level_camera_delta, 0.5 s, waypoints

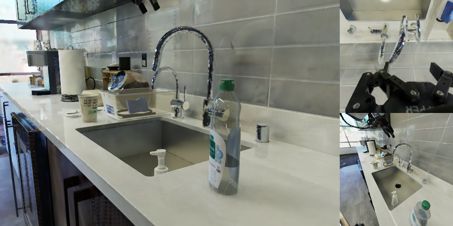R -66 -169 1049, 48 82 32, -54 -1 84, 88. Camera 431, 0 19 98, 100 0 0

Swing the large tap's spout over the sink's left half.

R498503502499500500499
